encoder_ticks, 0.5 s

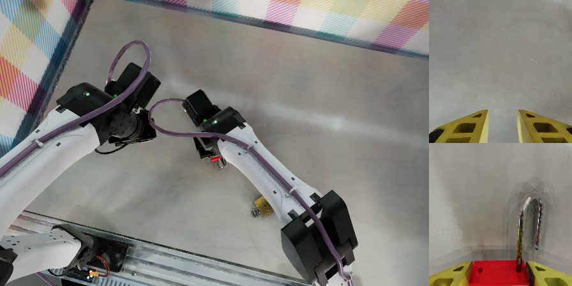R joints 48 136 112 -58 3 18, 332 56 24, 13 7 -99, 50 -86 0, 38. L joints -18 89 70 -62 -8 -42, 296 234 125, 18 10 -98, 42 -91 -1, 20. Camera 142 16 748, 26 6 -96, 23 -97 1
2599,3594,3323,1384,2083,2256,38,1845,3060,2845,1340,1954,1574,20

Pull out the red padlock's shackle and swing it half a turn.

2606,3592,3304,1394,2083,2260,0,1845,3060,2845,1340,1954,1574,21
